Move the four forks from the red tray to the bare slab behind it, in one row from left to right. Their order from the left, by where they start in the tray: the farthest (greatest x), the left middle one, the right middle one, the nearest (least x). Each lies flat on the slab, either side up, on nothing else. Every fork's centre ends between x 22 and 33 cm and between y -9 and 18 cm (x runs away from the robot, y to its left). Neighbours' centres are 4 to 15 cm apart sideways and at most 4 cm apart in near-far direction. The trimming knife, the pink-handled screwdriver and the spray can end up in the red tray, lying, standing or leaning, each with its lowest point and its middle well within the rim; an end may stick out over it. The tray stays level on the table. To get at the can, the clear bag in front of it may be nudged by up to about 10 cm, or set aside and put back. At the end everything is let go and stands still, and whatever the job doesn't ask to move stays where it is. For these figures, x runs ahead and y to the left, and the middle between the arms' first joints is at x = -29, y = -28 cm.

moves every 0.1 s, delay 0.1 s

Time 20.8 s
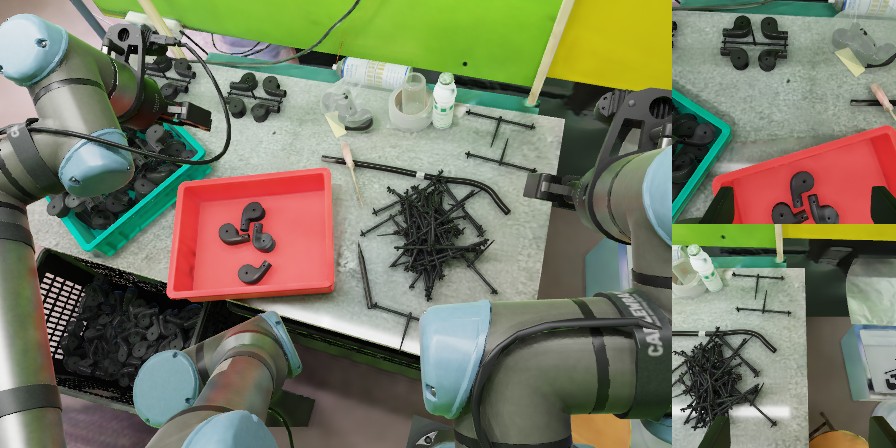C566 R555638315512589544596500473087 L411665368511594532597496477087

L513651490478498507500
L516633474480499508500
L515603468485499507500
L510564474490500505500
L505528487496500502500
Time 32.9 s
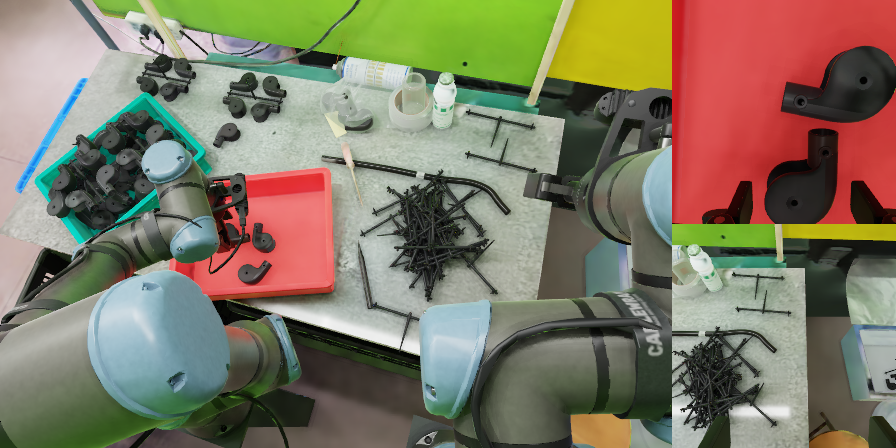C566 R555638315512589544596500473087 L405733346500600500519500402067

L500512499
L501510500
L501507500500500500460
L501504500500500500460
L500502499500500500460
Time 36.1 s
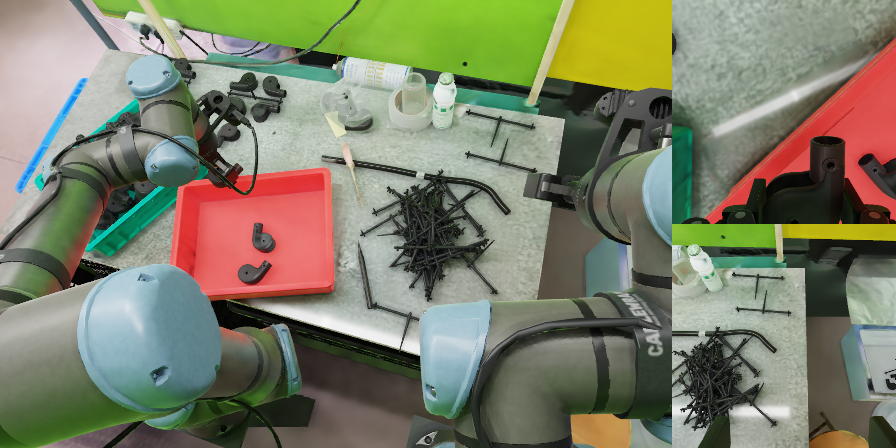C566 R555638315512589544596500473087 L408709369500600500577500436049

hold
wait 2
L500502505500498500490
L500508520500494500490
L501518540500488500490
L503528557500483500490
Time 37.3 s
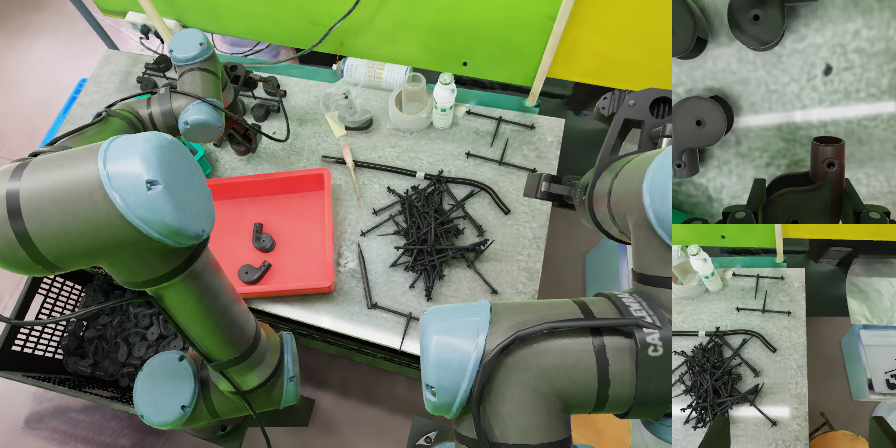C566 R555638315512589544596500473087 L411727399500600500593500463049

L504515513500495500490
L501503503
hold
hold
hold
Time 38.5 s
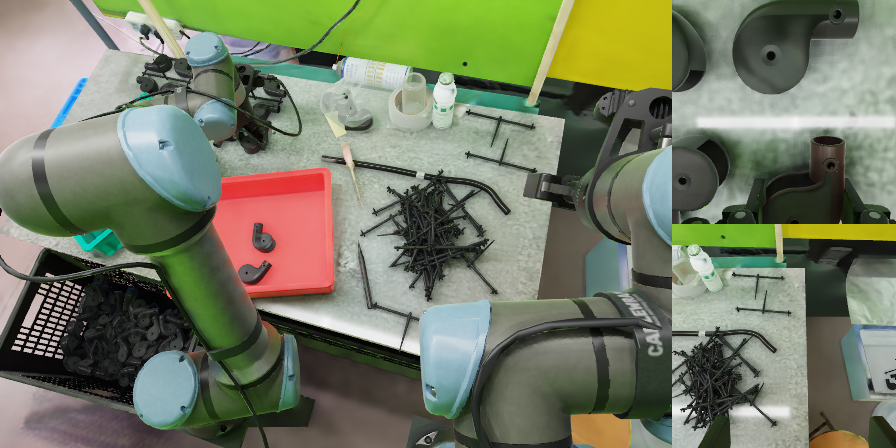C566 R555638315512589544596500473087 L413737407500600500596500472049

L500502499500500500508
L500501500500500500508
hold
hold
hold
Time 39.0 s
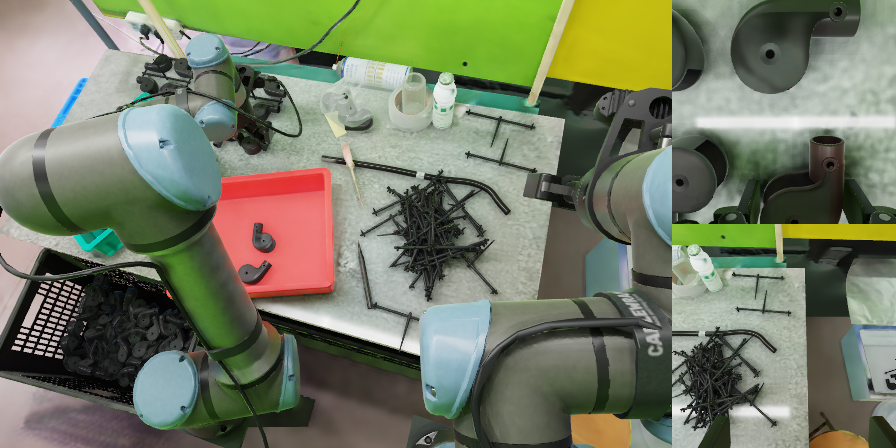C566 R555638315512589544596500473087 L413738406500600500596500472057

L500495500
L500490500
L500486500
L500485501
L500485500501500500509
L500485500501500500509
L500490500500500500508
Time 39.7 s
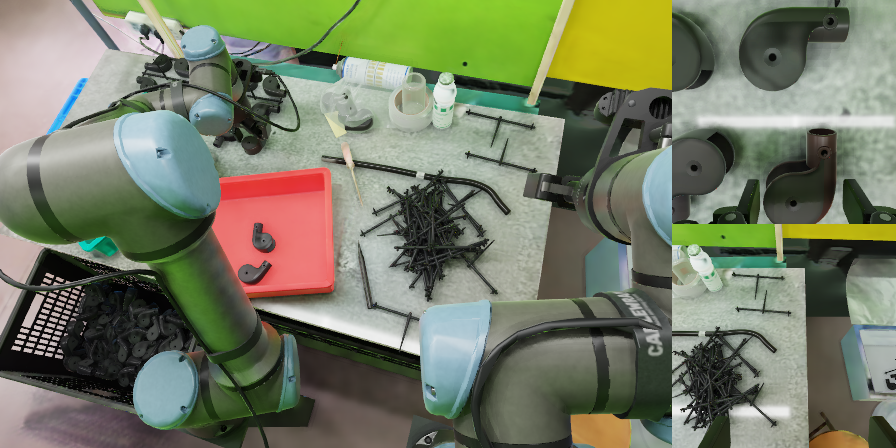C566 R555638315512589544596500473087 L413733406500600500596500472062

L499495500
L499498501
hold
hold
L501492491
L505474469500499500500
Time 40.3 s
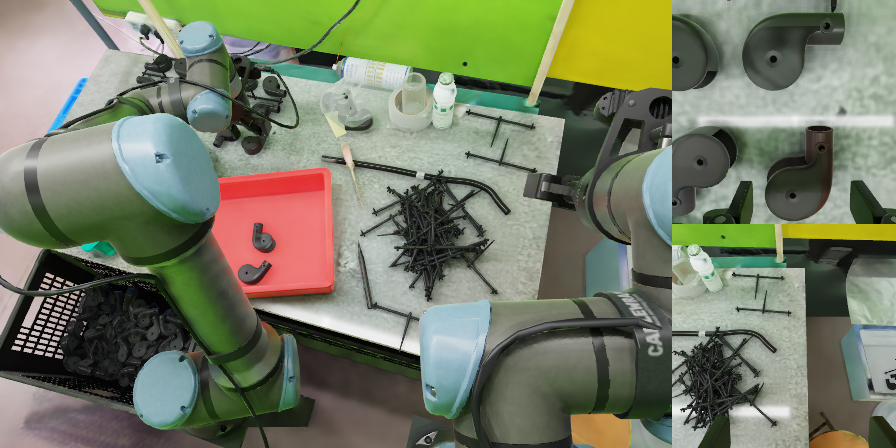C566 R555638315512589544596500473087 L413731406500600500596500472066

L510454440500497500500
L513447421501495500500
L513456422501495500500
L509473443500497500500
L504488473
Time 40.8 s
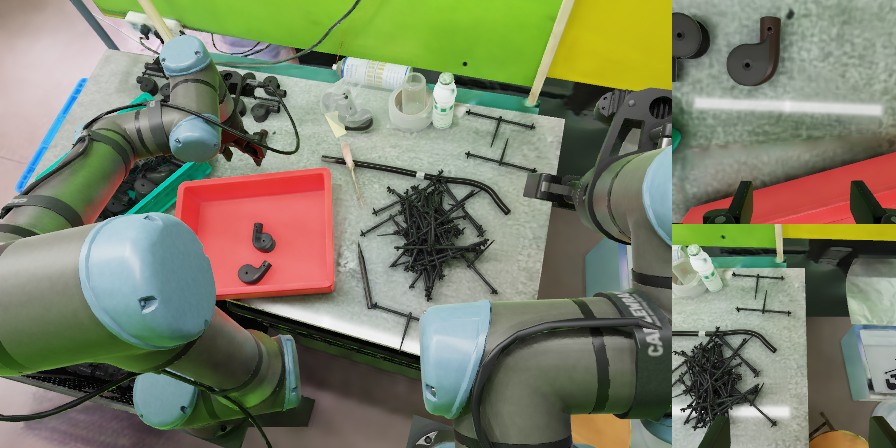C566 R555638315512589544596500473087 L418713379500600500597500477066

L501497493
hold
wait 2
L502505490500498500500
L505518467500494500500
L510533439501489500500
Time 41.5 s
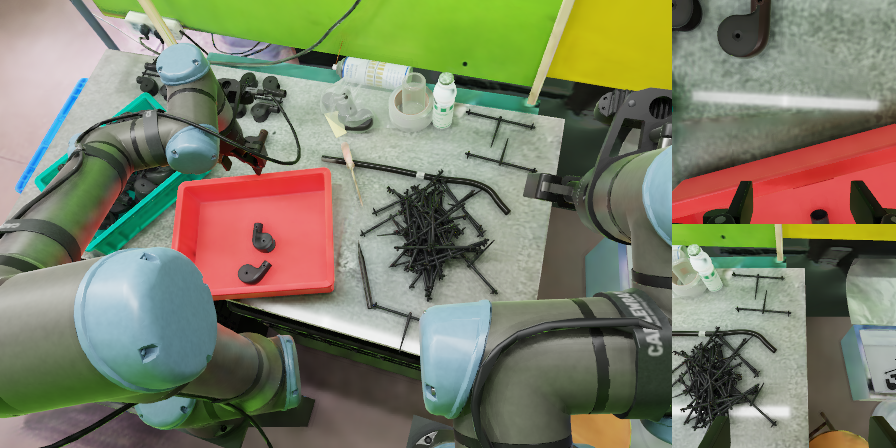C566 R555638315512589544596500473087 L419712372500600500598500479066

L513542422501486500500
L513542424500487500500
L509531445500491500500
L505515474500496500500
L501503493
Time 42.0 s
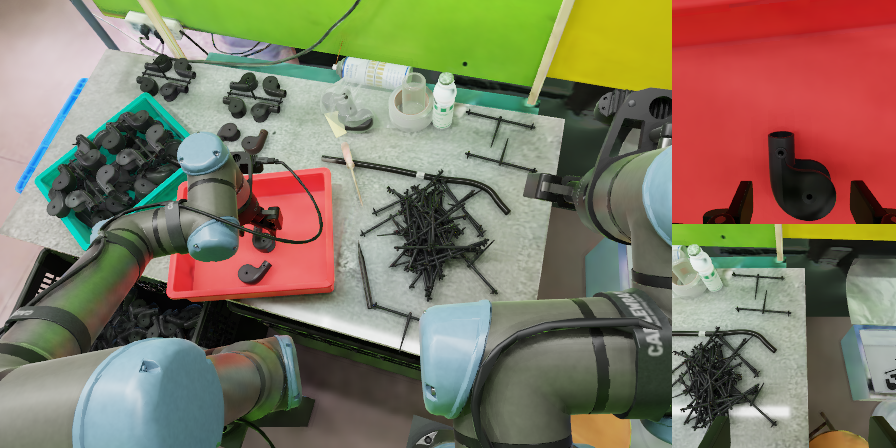C566 R555638315512589544596500473087 L424728343500600500600500496066

hold
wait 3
L500504500
L501509500
L501513501
L501514500
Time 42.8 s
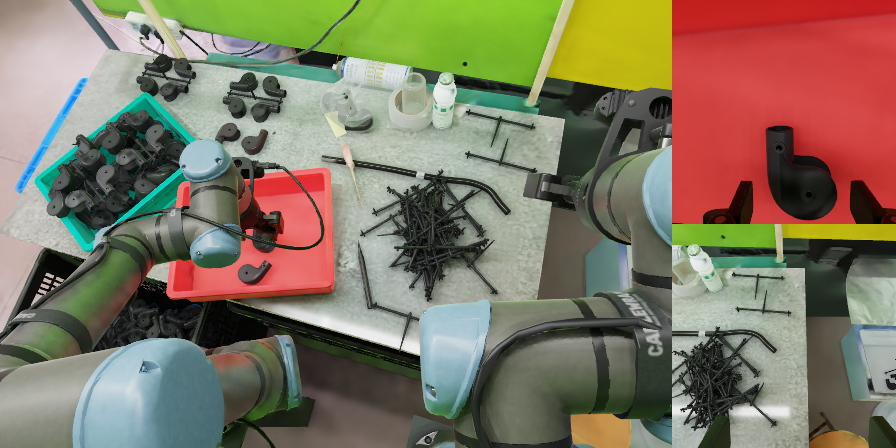C566 R555638315512589544596500473087 L424730343500600500600500497066

L500513500
L501513500
L500511500
L501510500
L500507499500500500460
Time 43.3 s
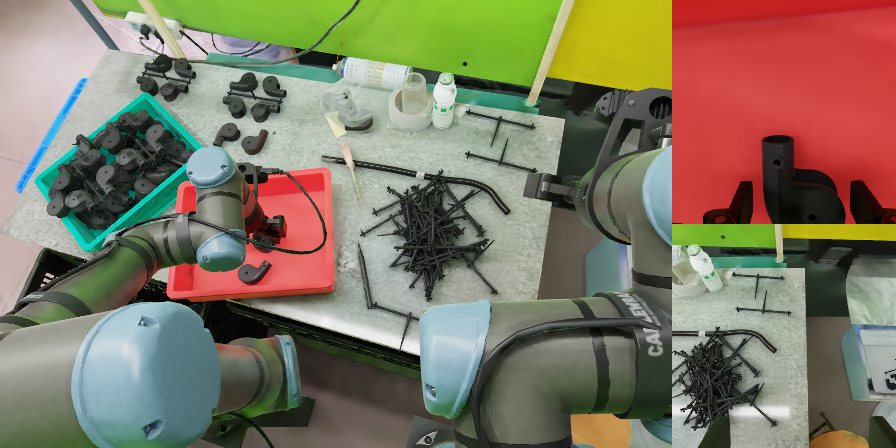C566 R555638315512589544596500473087 L424736343500600500600500497066

L500505500500500500460
L500502500500500500460
L500501500500500500460
L501498498500500500460
L501501500500500500460
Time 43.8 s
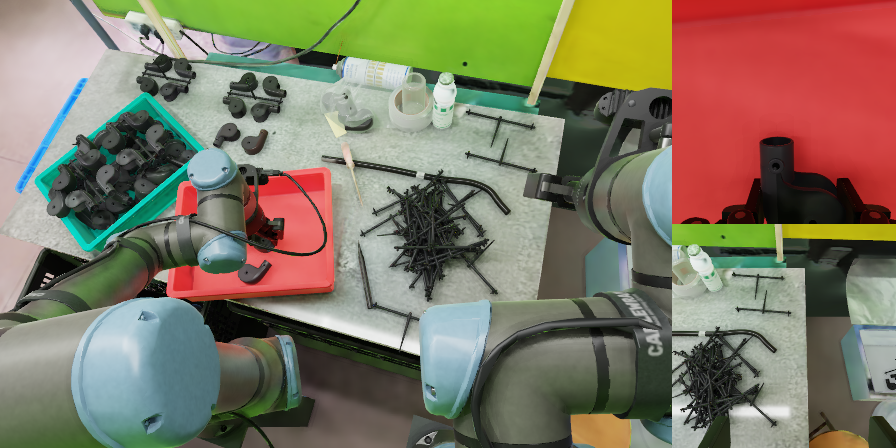C566 R555638315512589544596500473087 L424737343500600500600500497049

L501492499
L500488500
L500483500
L500483501
L500483501
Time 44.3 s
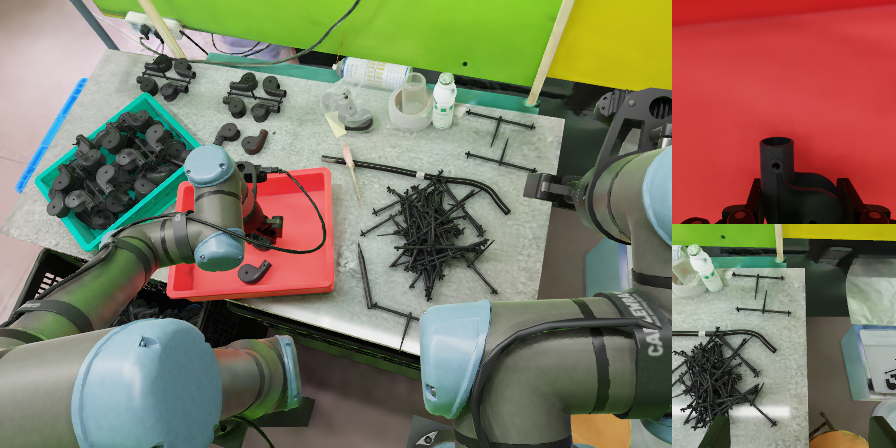C566 R555638315512589544596500473087 L424733342500600500600500497049

L500483501
L500484500
L500483501
L500489501
L500495501
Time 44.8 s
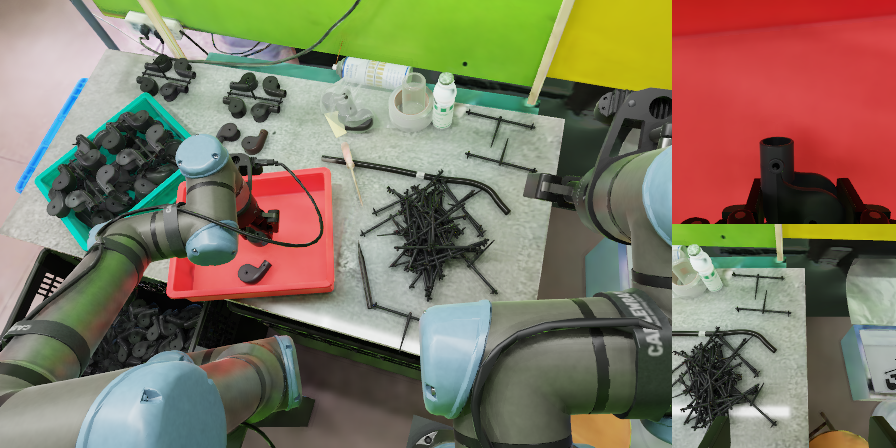C566 R555638315512589544596500473087 L424725342500600500600500497049

hold
hold
L500495508500499500490
L501484530500497500490
L503469557500495500490
L507460577500493500490
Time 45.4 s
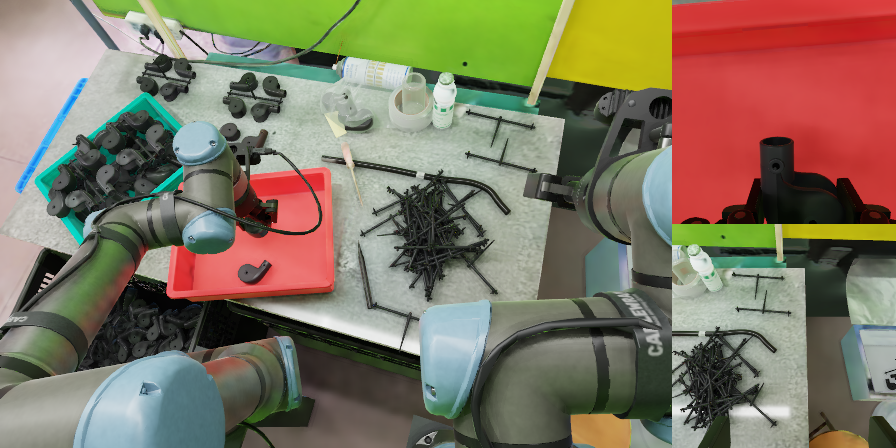C566 R555638315512589544596500473087 L424721349500600500600500499049

L510459581500493500490
L512467571500494500490
L509479548500496500490
L505491521
L501498505
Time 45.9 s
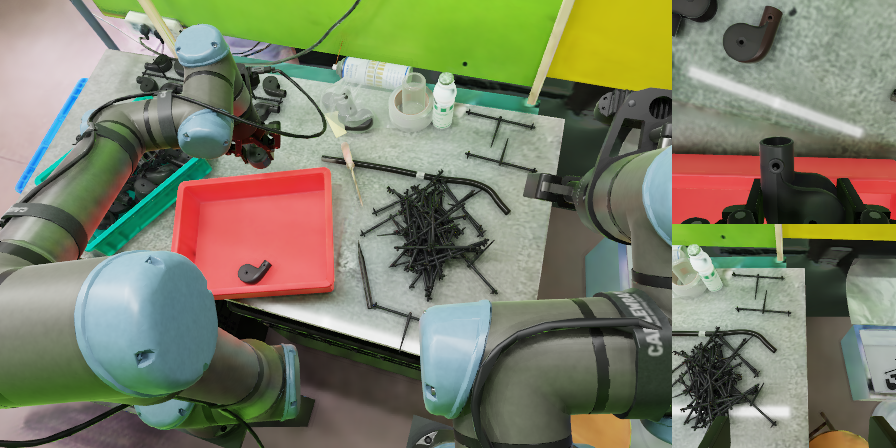C566 R555638315512589544596500473087 L427707378500600500600500508049

hold
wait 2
L501507507
L503526526500498500490
L505550547500496500490
L506568556500495500490
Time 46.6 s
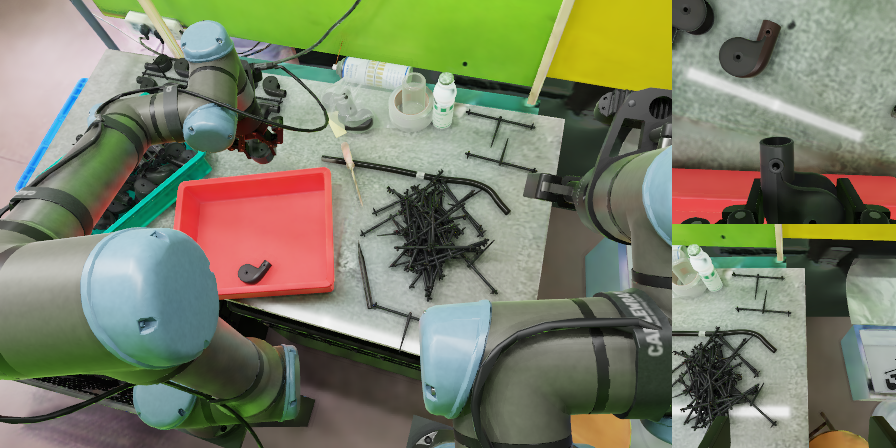C566 R555638315512589544596500473087 L428712385500600500600500510049

L507570550500495500490
L506553534500497500490
L503526516
L501507504
hold
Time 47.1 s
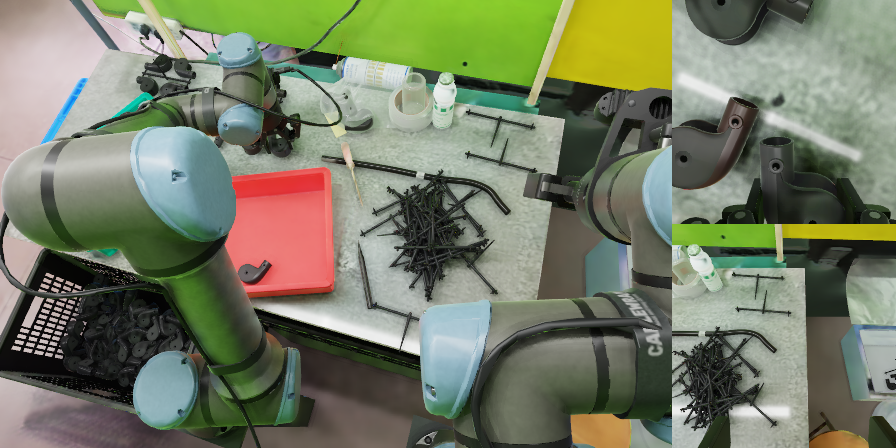C566 R555638315512589544596500473087 L430735401500600500599500515049

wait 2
L500503500
L500506500
L500509500
L500508500
L500506500
L500504500
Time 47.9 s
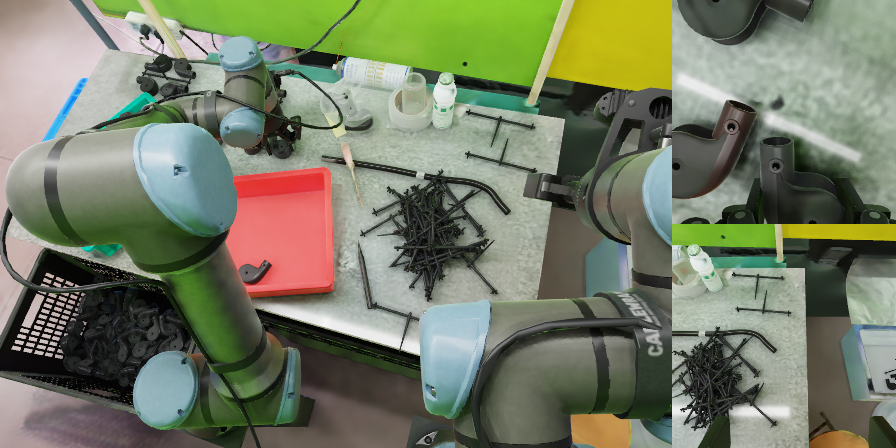C566 R555638315512589544596500473087 L430737402500600501599500515049

L500503500499500500514
L500502499499500500508
L500501499500500500508
hold
hold
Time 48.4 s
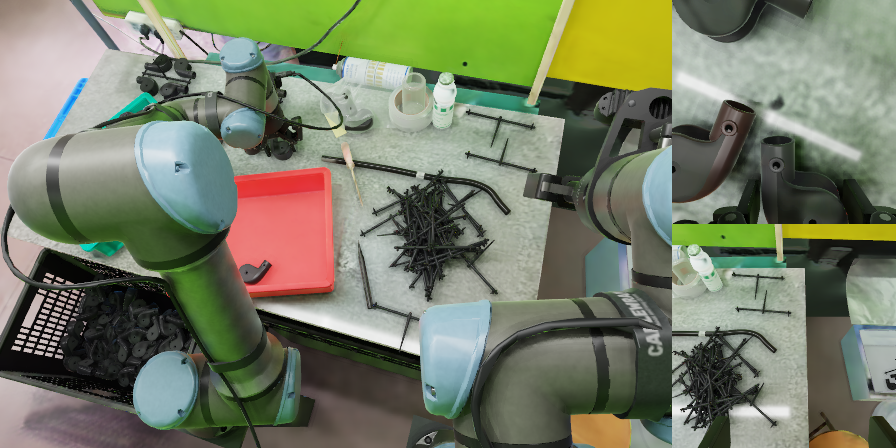C566 R555638315512589544596500473087 L430738401500600500599500515057

hold
L500494501
L500489501
L500486501
L500486500
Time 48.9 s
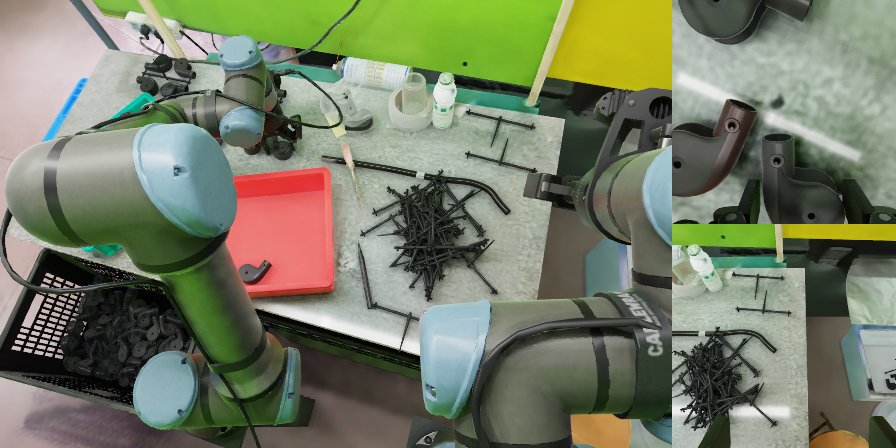C566 R555638315512589544596500473087 L430736401500600500599500515057

L500486500500500500508
L500486500500500500508
L500491500500500500508
L500496501
hold
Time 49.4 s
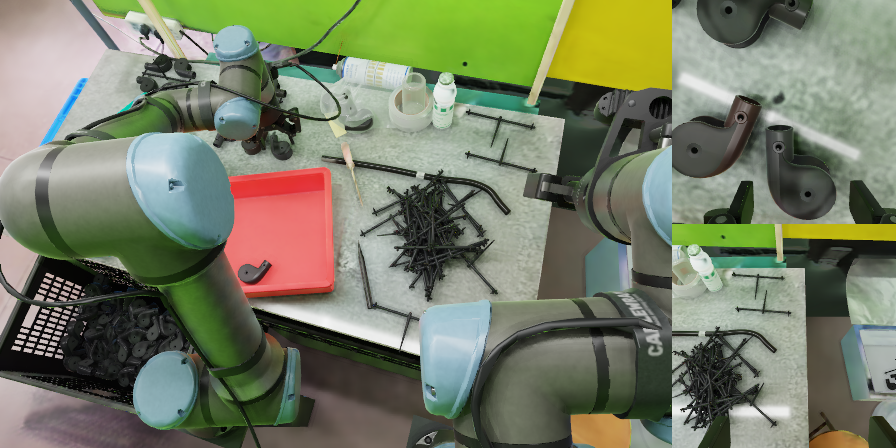C566 R555638315512589544596500473087 L430731401500600500599500515065

hold
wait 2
L499495492499502500500
L496479472495508502500
L493461447491515503500
L490450431489520503500
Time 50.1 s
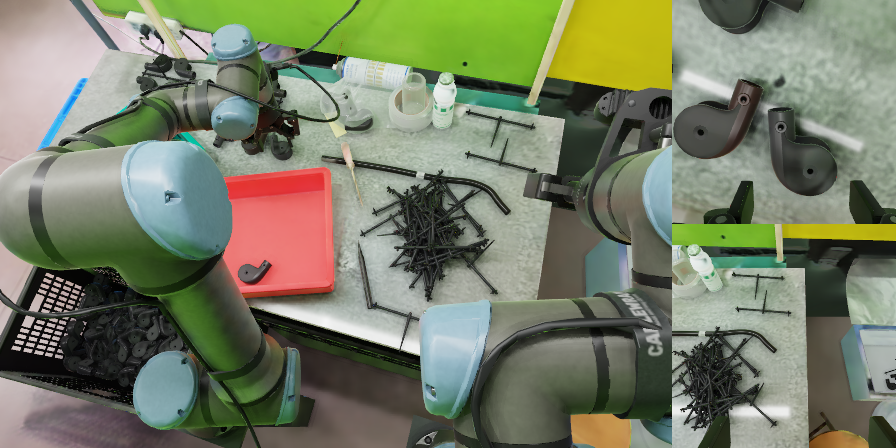C566 R555638315512589544596500473087 L429726396499600496600502509065

L492454431489519502500
L494467449492514501500
L496485475496506501500
L499497493
hold
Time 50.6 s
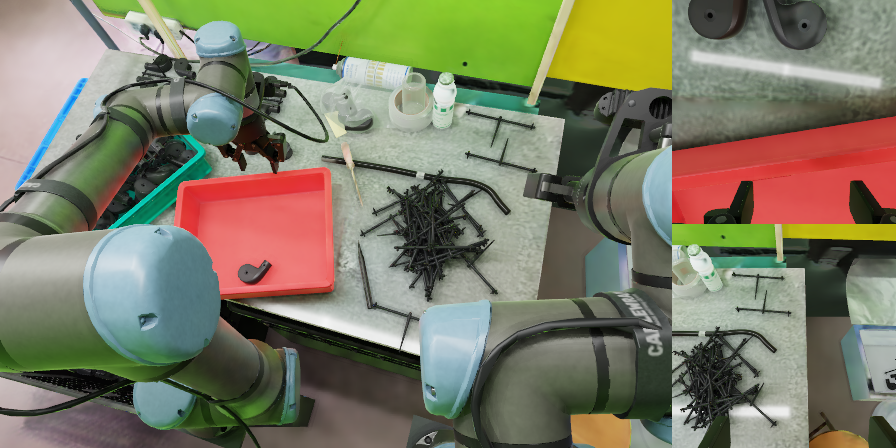C566 R555638315512589544596500473087 L427711373494599485599504487065

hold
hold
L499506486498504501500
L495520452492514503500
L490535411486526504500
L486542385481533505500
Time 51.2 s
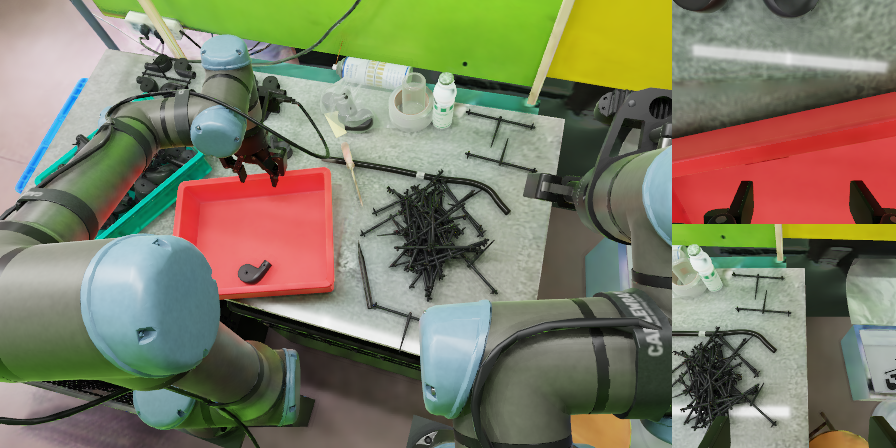C566 R555638315512589544596500473087 L426714367492598482598505481065

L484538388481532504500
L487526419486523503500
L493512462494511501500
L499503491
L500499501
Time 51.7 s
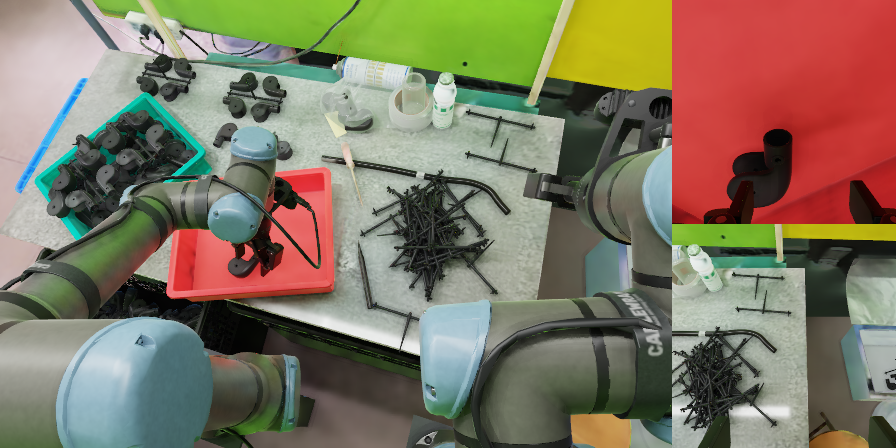C566 R555638315512589544596500473087 L421728326476591465582500443065

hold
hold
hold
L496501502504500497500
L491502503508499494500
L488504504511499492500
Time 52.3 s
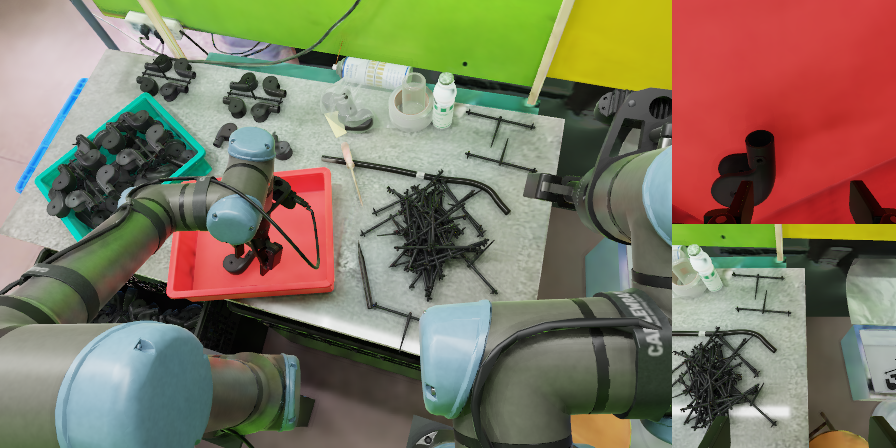C566 R555638315512589544596500473087 L420728326478592468582500443065

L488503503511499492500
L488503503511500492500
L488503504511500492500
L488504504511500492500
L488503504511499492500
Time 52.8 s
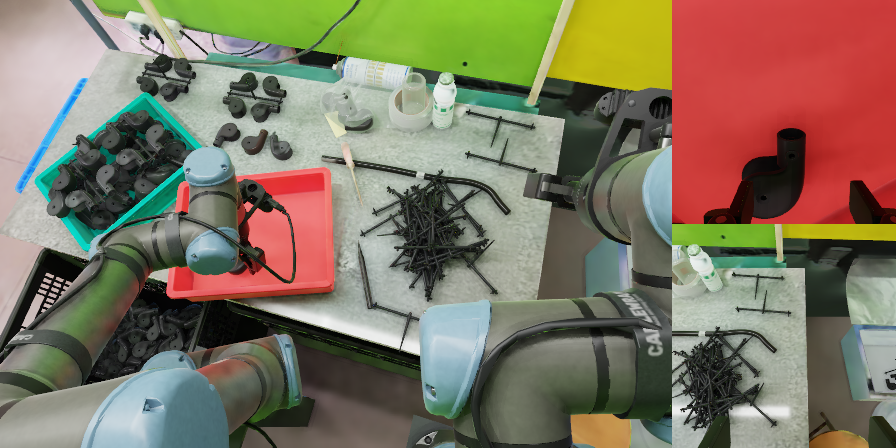C566 R555638315512589544596500473087 L415730328490598485583500444065

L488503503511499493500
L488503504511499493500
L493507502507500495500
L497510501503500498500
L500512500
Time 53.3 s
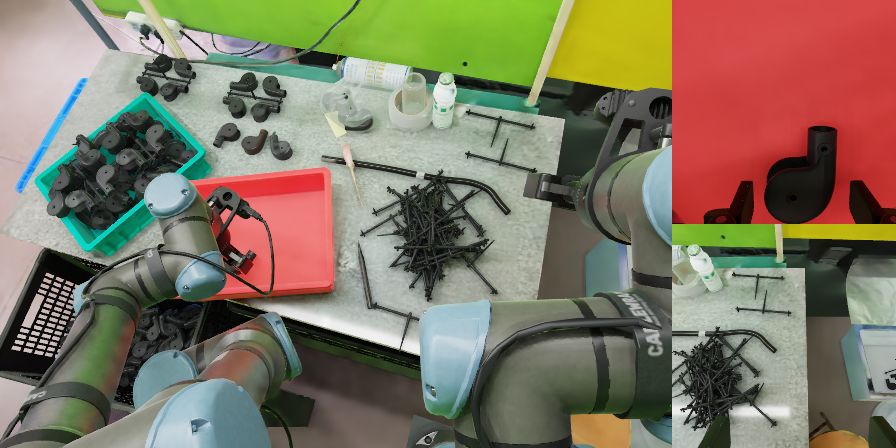C566 R555638315512589544596500473087 L410732329500600500583500445065

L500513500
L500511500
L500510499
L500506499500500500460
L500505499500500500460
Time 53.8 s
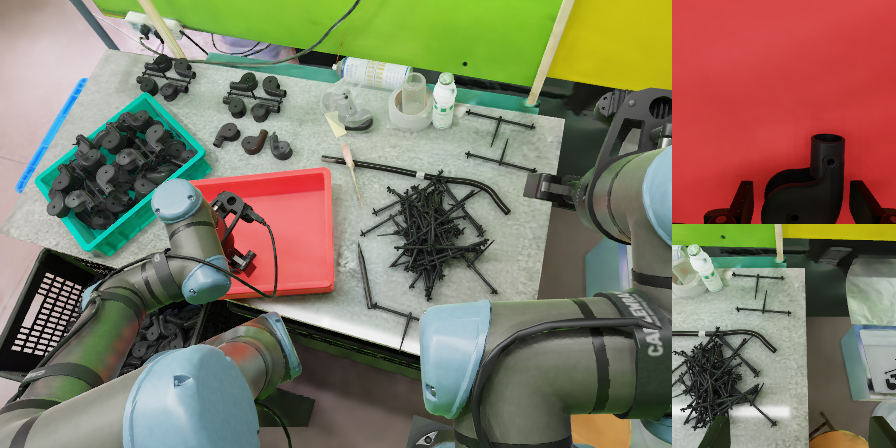C566 R555638315512589544596500473087 L410737329500600500583500445065

L500502500500500500460
L500502499500500499460
L501499499500500499460
L501501500500500500460
L501492499
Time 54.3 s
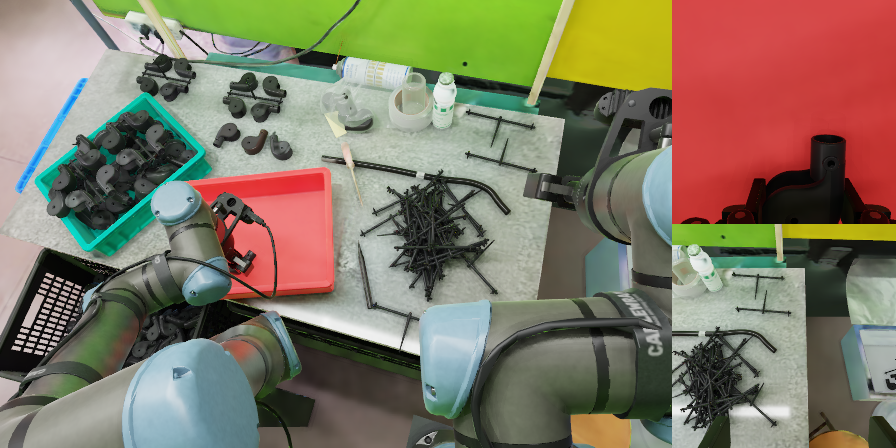C566 R555638315512589544596500473087 L410737329500600500583500445050

L500488500
L500483500
L500484500
L499483501
L500483501
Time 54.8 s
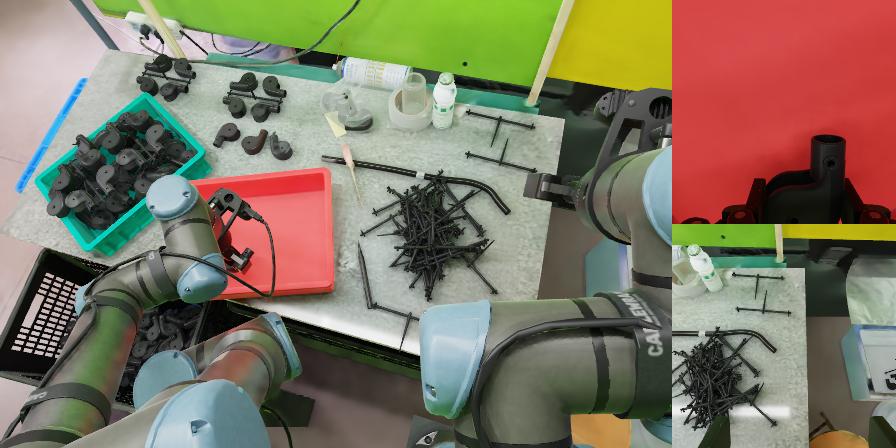C566 R555638315512589544596500473087 L410731329500600500583500445049

L500489501
L500496500
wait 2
L500498503500499500490
L502493512500496500490
L505485526500493499490
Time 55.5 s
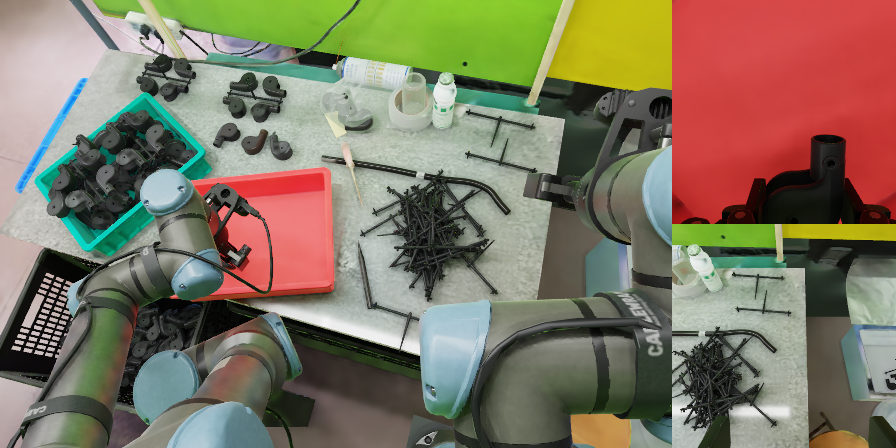C566 R555638315512589544596500473087 L410727330500600500584500445049

L510479540500490499490
L515475551500488499490
L522475558500486500490
L529477563500484500490
L536481564500484500490
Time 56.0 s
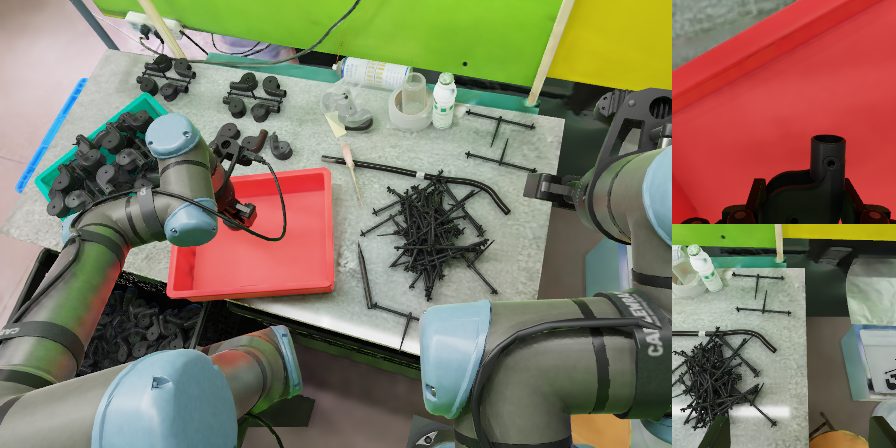C566 R555638315512589544596500473087 L416717351500600501592500461049

L540485561499484500490
L542489554499486500490
L540493546499488500490
L534497534500491500490
L522499521500494500490
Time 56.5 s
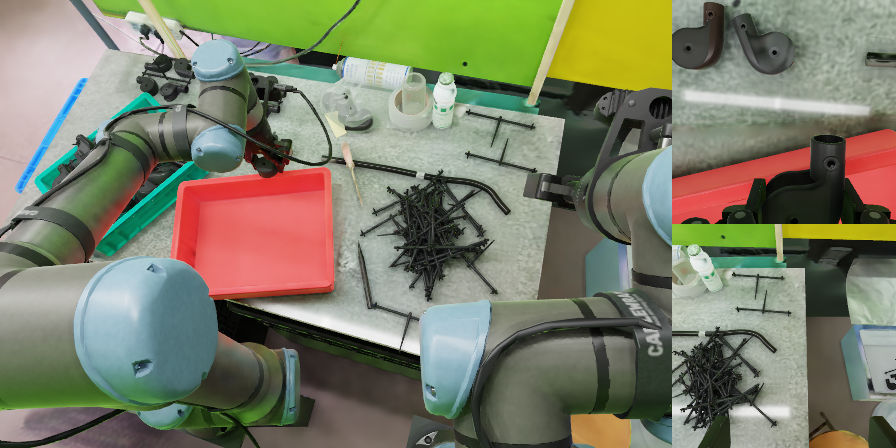C566 R555638315512589544596500473087 L433711376500600500599500483049

L510500508
L503500502
hold
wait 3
L501502503500498500490
L503508509500494500490
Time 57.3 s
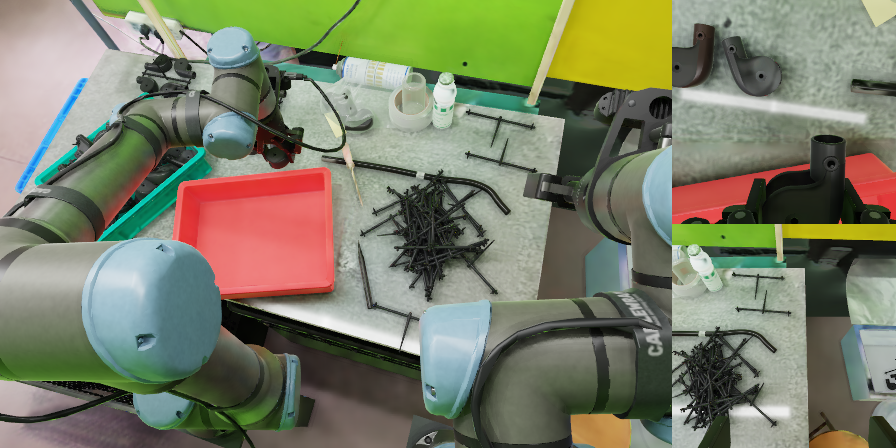C566 R555638315512589544596500473087 L438711380500600500599500487049

L507517517500487500490
L511526523500481500490
L514532526500477500490
L515536527500475500490
L515537525500476500490
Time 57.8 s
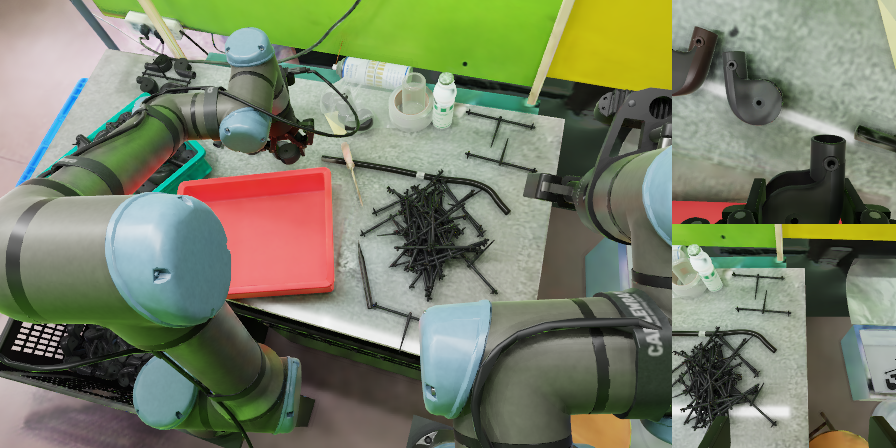C566 R555638315512589544596500473087 L442721389500600500599500512049

L513536522500478500490
L511529517500482500490
L507519511500488500490
L504508505500495500490
L501502501
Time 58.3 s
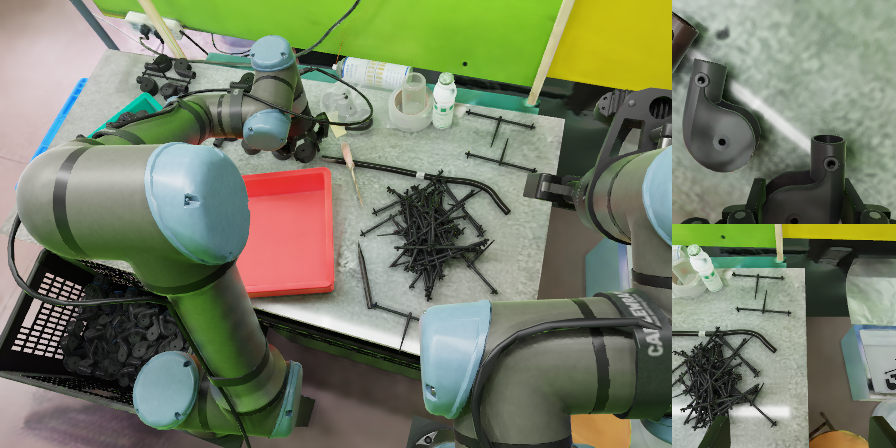C566 R555638315512589544596500473087 L446734397500600499592500540049

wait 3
L500503500
L500507500
L500509500
L500508500
L500506500
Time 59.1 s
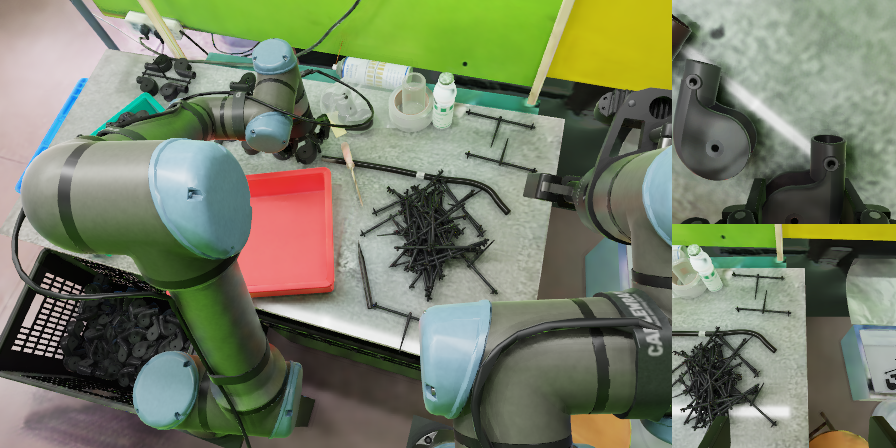C566 R555638315512589544596500473087 L447736397500600500591500540049

L500505499
L500503499500500500514
L500502499500500500508
L500501500500500500508
hold
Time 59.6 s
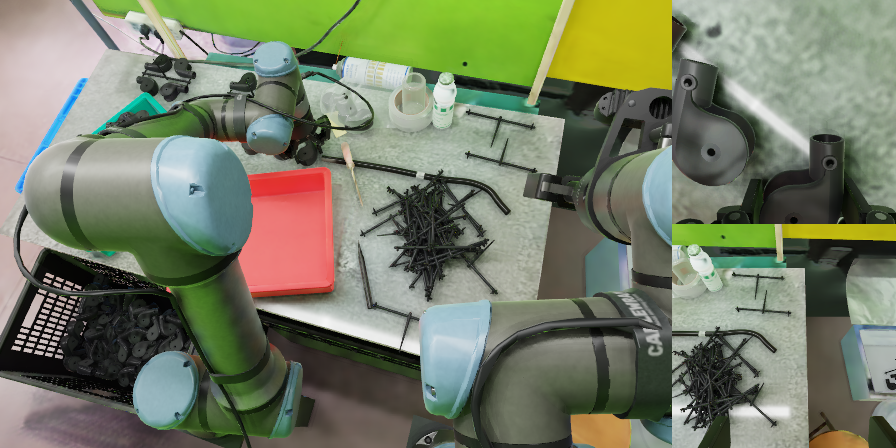C566 R555638315512589544596500473087 L447738397500600500591500540056

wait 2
L500495500
L500489500
L500483500
L500481501
L500482501
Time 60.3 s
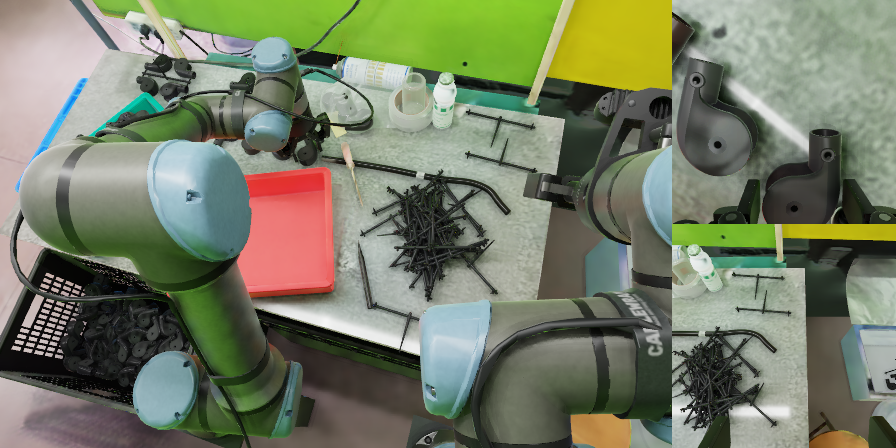C566 R555638315512589544596500473087 L447735397500600499591500540057

L500482501
L500482500501500500480
L500482500501500500480
L500488501500500500481
L500494501
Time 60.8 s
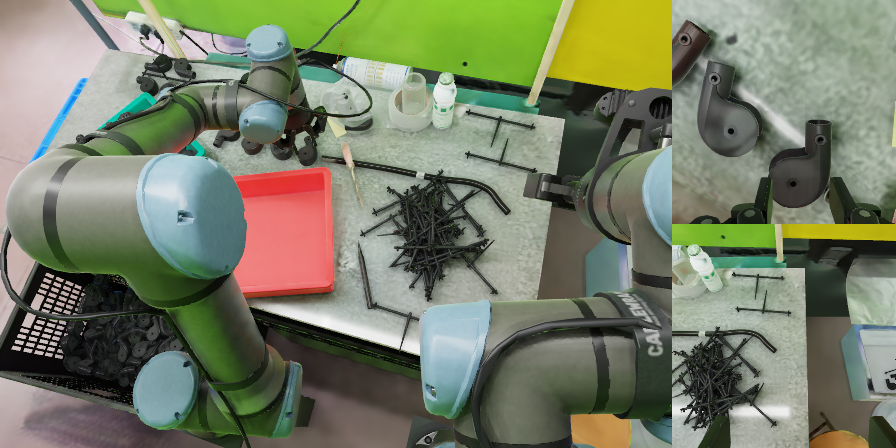C566 R555638315512589544596500473087 L447727397500600500591500540039

hold
hold
hold
L514500498503502502500
L547499493510505505500
L576498486516507507500
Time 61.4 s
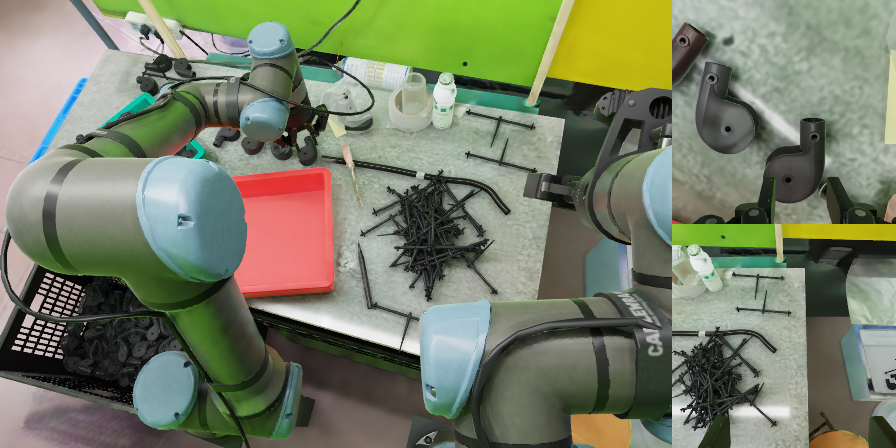C566 R555638315512589544596500473087 L450726397499600502592501539037

L572496484516506505500
L538497490509503502500
L509498497
L499498500
hold
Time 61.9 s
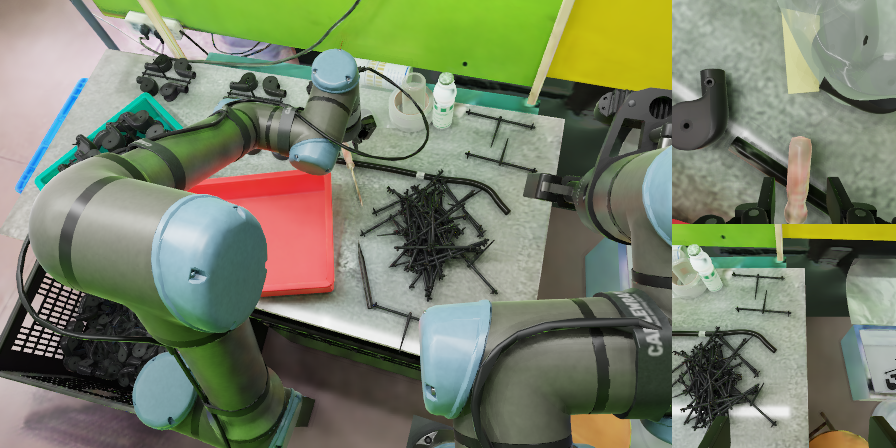C566 R555638315512589544596500473087 L471726392494598518594500533037

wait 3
L499505502500502500500
L499511503500504500500
L499515504500506500500
L499516504500506500500
L499513504500504500500
L499511503
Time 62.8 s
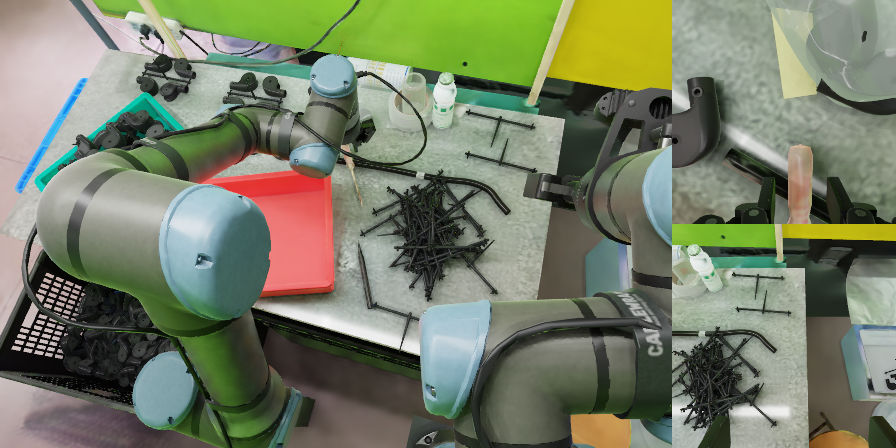C566 R555638315512589544596500473087 L470729394495598518596500527037

L499507501499500500463
L499505501499500500463
L500503501500500500464
L500501501500500500480
L500501501500500500483
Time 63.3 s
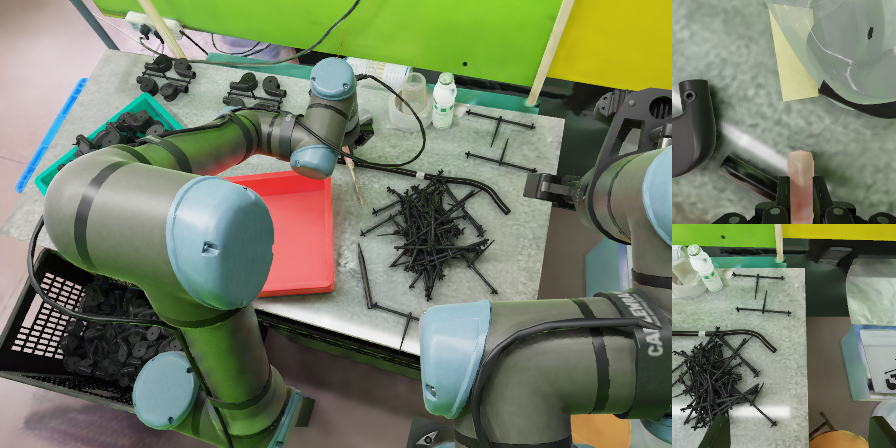C566 R555638315512589544596500473087 L470732394495598518597500526017

L500501500500500500483
L500501500500500500483
hold
L500495499499494500490
L500489500500488500490
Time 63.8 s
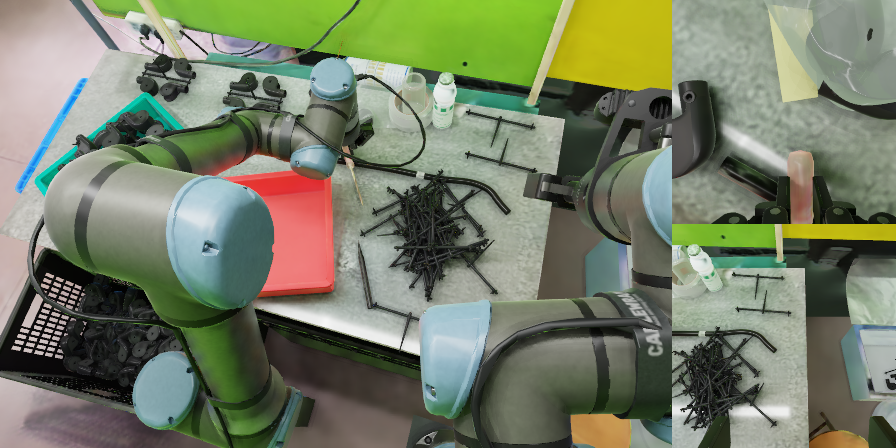C566 R555638315512589544596500473087 L470732394495598518596500527017

L500489500500490500490
L501487501501490500490
L500486501500488500490
L501487501501489500490
L501487501501490500490
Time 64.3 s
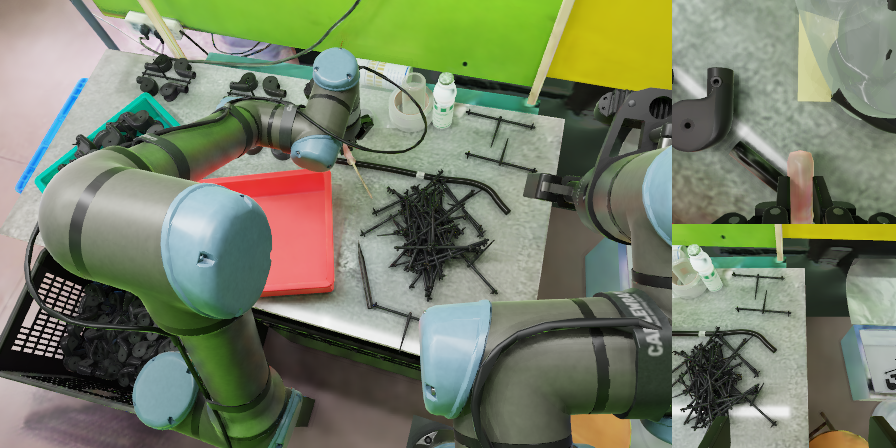C566 R555638315512589544596500473087 L470728394492598516590500544017

L501486500501488500490
L500487501500490500490
L500487500500490500490
L501486501501489500490
L501487501501490500490
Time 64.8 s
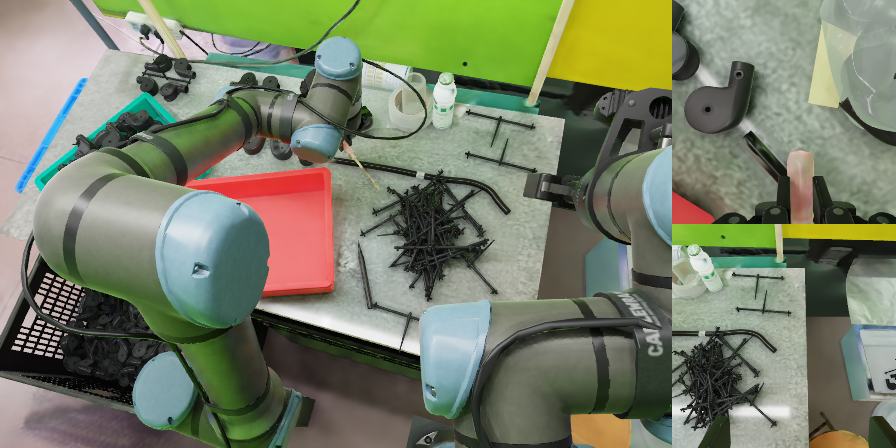C566 R555638315512589544596500473087 L469723394489598514582501558017

L501493501501496500490
L501497500
L501498501
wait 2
L488493496500496499490
L459481483499485498490
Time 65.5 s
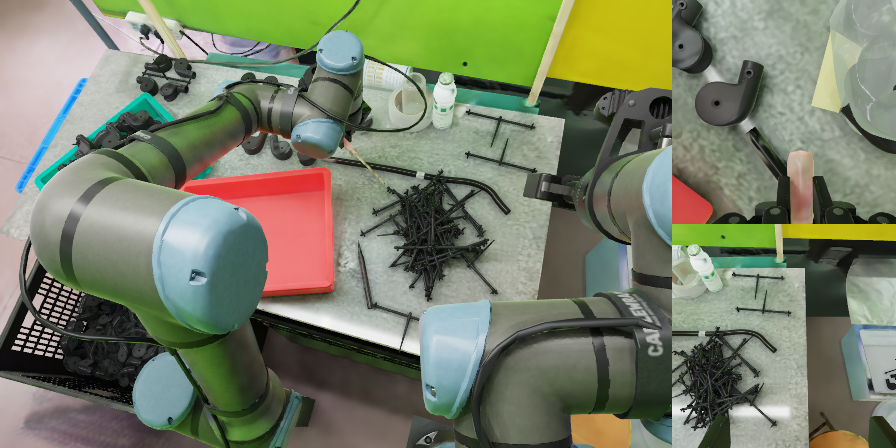C566 R555638315512589544596500473087 L469721394488598514578500563017

L424468462498471496490
L405464443498461495490
L409469431498459495490
L428480433498463496490
L455490451498475497490
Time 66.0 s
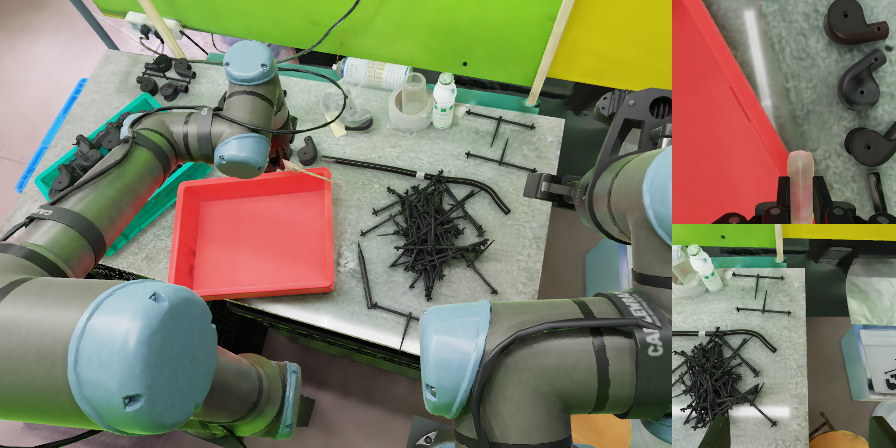C566 R555638315512589544596500473087 L436708373489599506539499592017

L480497477499488498490
L496500495
L500500500
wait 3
L490518497500495499490
L470554485499484498490
